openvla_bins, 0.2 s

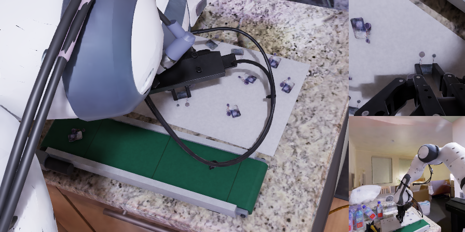R 11 -45 1035, 16 52 84, -97 22 5, 21. Camera 863, -16 -52 -84

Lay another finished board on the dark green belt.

122 122 111 131 136 141 0
